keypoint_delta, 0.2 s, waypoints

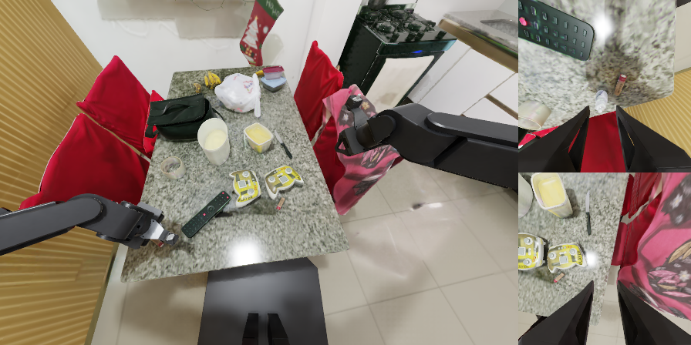R 249 377 315, -13 91 39, 95 -1 32, 34. L -322 513 114, -19 97 13, -36 6 -93, 39. Base. Camera 594, 0 86 52, 100 0 0

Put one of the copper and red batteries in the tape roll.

R500500500496500498504500502 L500504482488498503505500505
